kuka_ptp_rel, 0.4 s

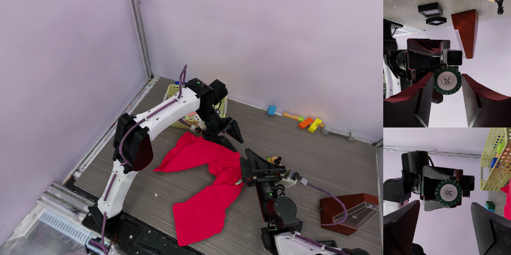R joints 33 95 25 78 5 90, 345 -52 201, 87 47 14, 12 8 -99, 69. L joints -23 128 124 -77 43 -98, 374 -5 197, -16 -68 -72, 95 -29 7, 38. Camera -12 -10 803, 53 23 -82, 40 -92 0

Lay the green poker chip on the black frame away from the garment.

R: PTP_REL {A1 0.57, A2 1.41, A3 2.16, A4 -0.73, A5 0.55, A6 -0.08}
R: GRIP(69.0)
L: PTP_REL {A1 -0.01, A2 -0.19, A3 -0.79, A4 0.57, A5 0.06, A6 -0.05}
L: GRIP(31.2)
